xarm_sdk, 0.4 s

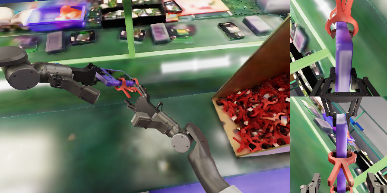R 467 -210 198, 79 61 0, 43 -55 72, 72. L 540 -98 238, 44 -56 -70, -44 55 -71, 22. Camera 155 -225 688, 51 -7 -86, -13 -99 0
right.set_servo_cartesian([467.2, -210.3, 198.4, 90.1, -44.2, 127.8])
right.set_gripper_position(845)
left.set_servo_cartesian([540.2, -98.2, 238.1, -134.7, 0.0, -141.6])
left.set_gripper_position(258)

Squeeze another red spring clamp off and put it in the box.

right.set_servo_cartesian([471.5, -207.6, 198.5, 89.9, -44.3, 127.7])
right.set_gripper_position(850)
left.set_gripper_position(0)
